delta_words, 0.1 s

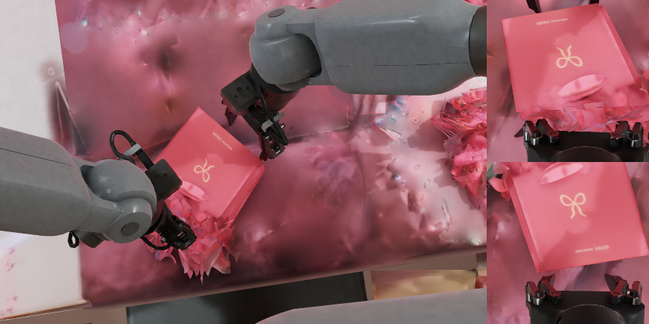R 6 1061 298, -16 98 -14, -64 0 77, 80. L -109 1057 173, 17 98 14, 63 0 -78, 81. Camera 1076, 0 97 24, 100 0 0

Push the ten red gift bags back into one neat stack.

R right 29 up 3 near 4 tipaway 1 cw 11 open 1 L left 28 down 1 away 6 tipnear 1 cw 10 tipleft 1 open 1
